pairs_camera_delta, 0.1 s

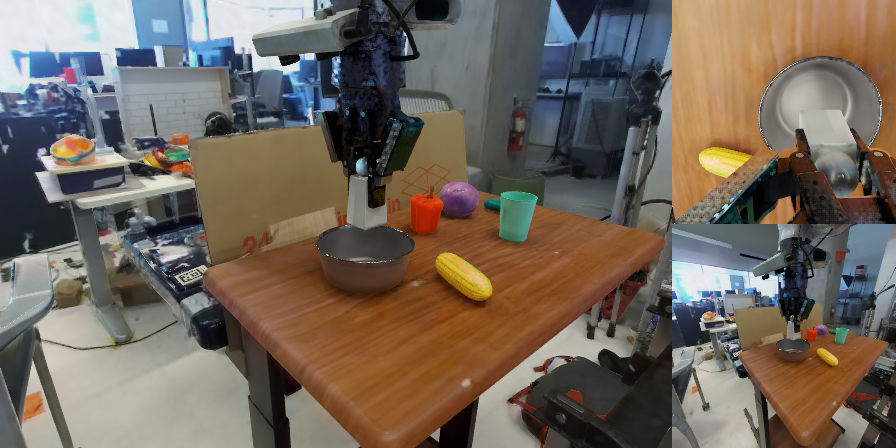R 34 -35 465, 1 94 34, -61 -27 75, 31. Camera 242, -1 -94 -35

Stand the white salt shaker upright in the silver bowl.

position x=-4 y=+2 z=+3 rotation rx=+0.0 ry=+0.1 rz=+0.0 grip=-31
